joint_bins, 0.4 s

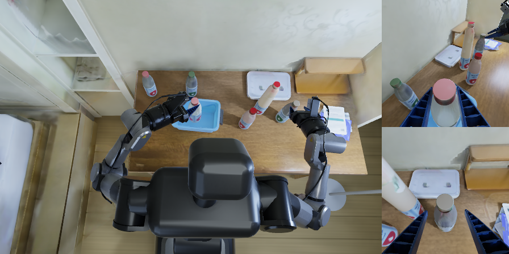R joints 6 -42 -33 -116 126 -63 83, 417 -465 222, 78 0 -62, 0 -100 1, 62. L joints -21 37 -5 -136 -118 -64 -83, 392 29 338, 54 -76 -36, -82 -57 -1, 37. Camera -12 35 1261, 30 1 -95, 1 -100 0

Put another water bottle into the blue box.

112 131 143 148 140 137 124 38 164 116 104 160 124 170 186 0
